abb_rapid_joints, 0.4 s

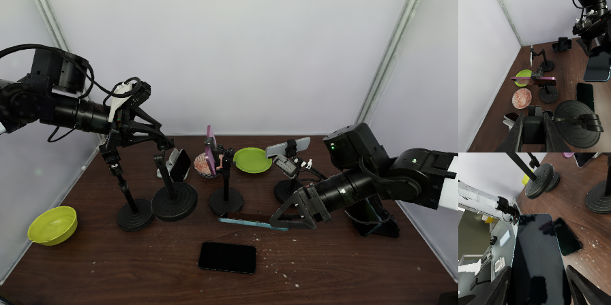R joints 42 73 54 -28 -43 16, 168 -95 206, -8 84 -53, 66 -35 -66, 71. L joints -20 80 80 -38 41 47, 318 168 314, 33 -82 -47, -93 -21 -29, 24. Camera -88 6 583, 77 0 -63, 0 -100 0
T_ROB_R: MoveAbsJ [42.3,73.0,54.1,-27.9,-43.0,15.5], vmax, fine, tool0;
T_ROB_R: g_MoveTo 70.9;
T_ROB_L: MoveAbsJ [-20.4,80.0,80.1,-38.5,40.9,46.9], vmax, fine, tool0;
T_ROB_L: g_MoveTo 24.0;

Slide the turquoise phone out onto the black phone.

T_ROB_R: MoveAbsJ [45.1,77.4,46.9,-12.9,-39.2,5.1], vmax, fine, tool0;
T_ROB_R: g_MoveTo 30.8;
T_ROB_L: MoveAbsJ [-14.1,85.1,86.4,-37.4,37.6,42.7], vmax, fine, tool0;
T_ROB_L: g_MoveTo 0.0;
